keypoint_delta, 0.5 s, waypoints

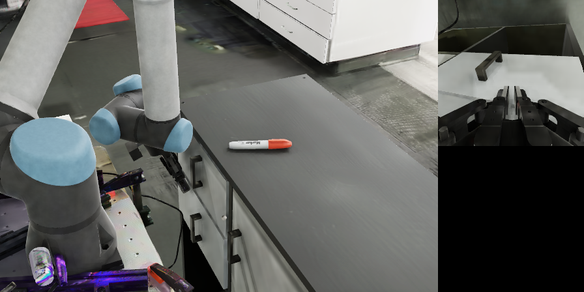R -92 853 1101, 42 89 -19, -27 32 91, 9. Camera 1023, 0 56 83, 100 0 0

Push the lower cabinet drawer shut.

R500492496493504499493503499
